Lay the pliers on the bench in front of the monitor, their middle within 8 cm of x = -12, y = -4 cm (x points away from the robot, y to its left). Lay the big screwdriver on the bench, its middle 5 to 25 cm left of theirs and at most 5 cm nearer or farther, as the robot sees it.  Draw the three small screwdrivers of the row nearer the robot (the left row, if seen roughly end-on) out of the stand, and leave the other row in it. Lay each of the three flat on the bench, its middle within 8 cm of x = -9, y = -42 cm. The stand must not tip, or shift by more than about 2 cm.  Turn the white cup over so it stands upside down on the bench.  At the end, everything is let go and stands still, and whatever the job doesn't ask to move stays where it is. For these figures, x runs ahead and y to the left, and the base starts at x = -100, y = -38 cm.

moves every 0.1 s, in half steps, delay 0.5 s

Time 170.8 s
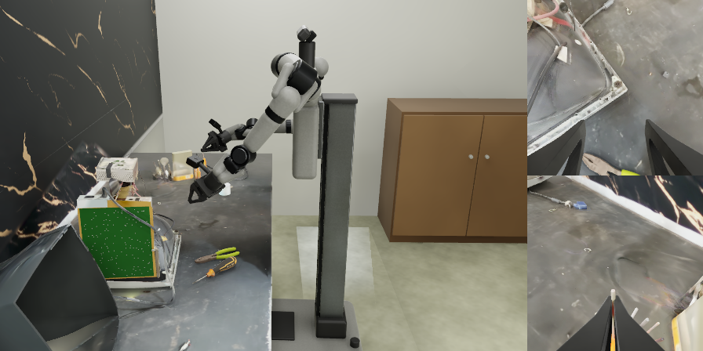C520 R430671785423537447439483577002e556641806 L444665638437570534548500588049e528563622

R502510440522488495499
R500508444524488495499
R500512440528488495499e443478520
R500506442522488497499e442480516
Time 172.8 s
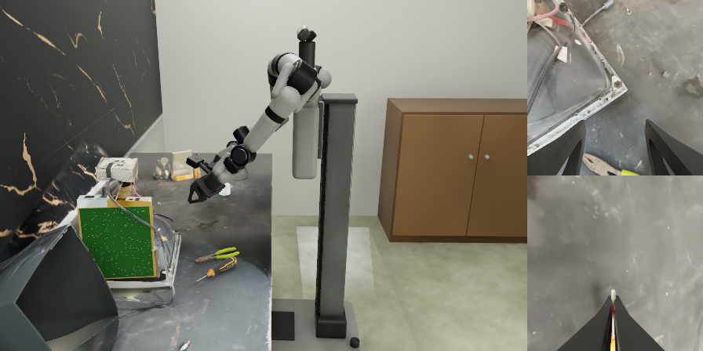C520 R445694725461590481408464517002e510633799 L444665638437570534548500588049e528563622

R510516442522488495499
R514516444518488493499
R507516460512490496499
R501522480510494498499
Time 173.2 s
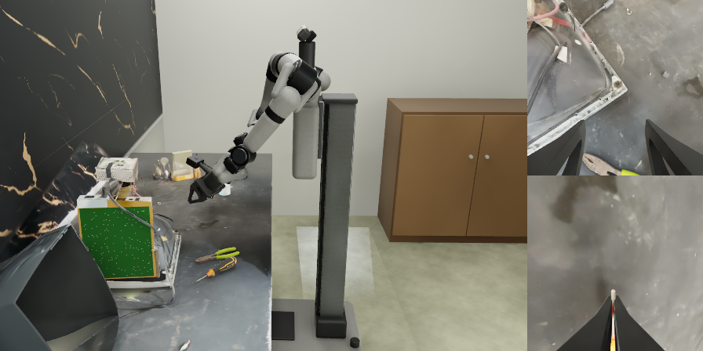C520 R448698715467594492406467505002e499631788 L444665638437570534548500588049e528563622

R506526490508494498499
R508524490506494498499
R508518486504494498499
R508514486502494498499
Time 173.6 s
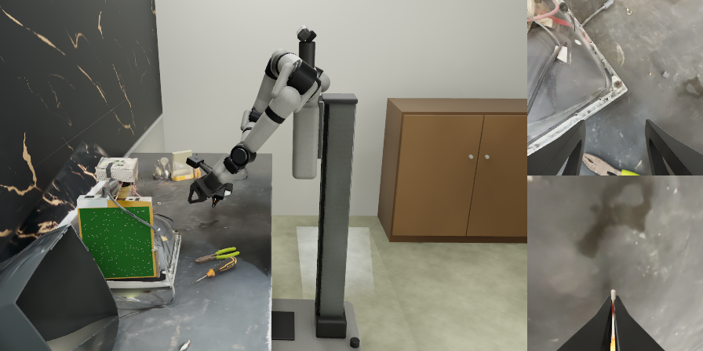C520 R451702705471596503405471494002e492629774 L444665638437570534548500588049e528563622

R508512488502494498499
R508514490504496496499
R508514488504496496499
R506508488
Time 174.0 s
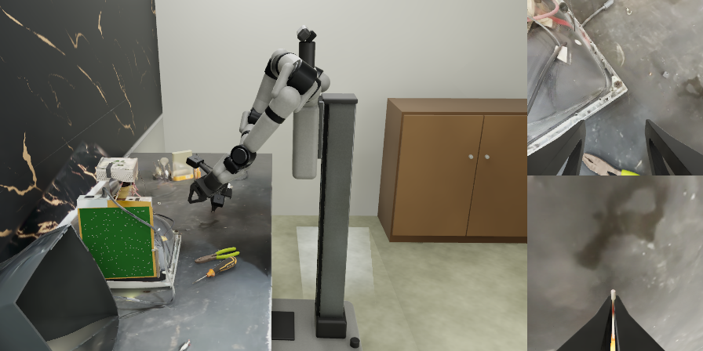C520 R450707705471595508404472491002e491629768 L444665638437570534548500588049e528563622

R508504490
R508500492
R506500492
R506498492
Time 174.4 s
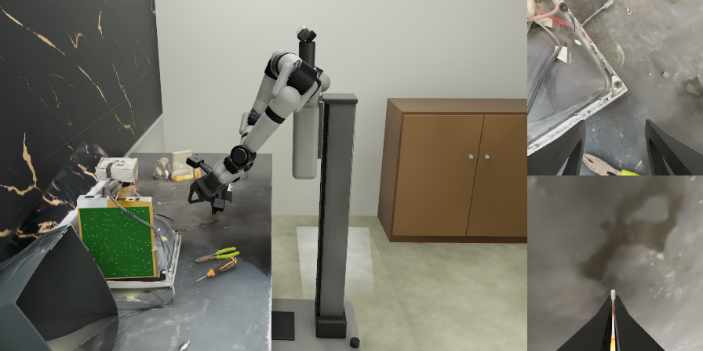C520 R451710704473596511404474489002e491630766 L444665638437570534548500588049e528563622

R504500494
R504498496
hold
hold
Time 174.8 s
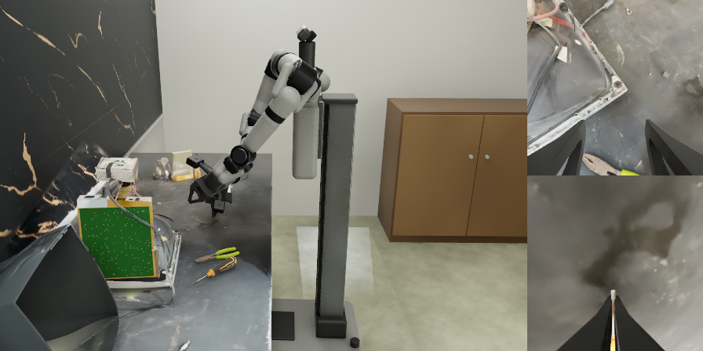C520 R451711704473596511404475488002e491630765 L444665638437570534548500588049e528563622

hold
hold
R500498500500498500514
R500498500500500500514
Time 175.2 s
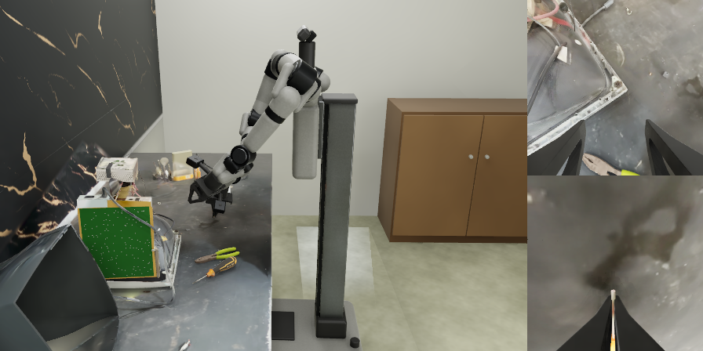C520 R452711703474596510404475487002e491630764 L444665638437570534548500588049e528563622

R500496500500500500511
R498496500
R502472500
R506448500
R500438514492504504500
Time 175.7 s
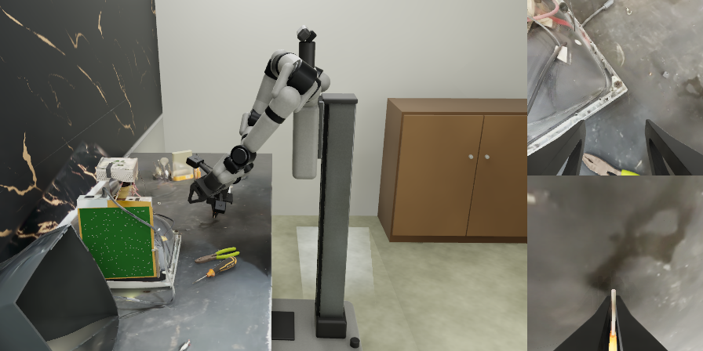C520 R452712703474596510404475487014e491630764 L444665638437570534548500588049e528563622

R497444534486508506500
R492472568480514507500
R481488585476518511500
R490502568484512506500
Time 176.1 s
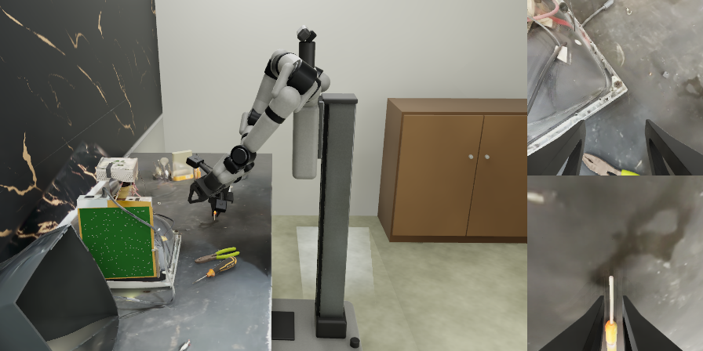C520 R452709702474596510404475486014e491629766 L444665638437570534548500588049e528563622

R502508564484510504500
R492496562474512509500
R490496560480512509500
R500510570484512504500
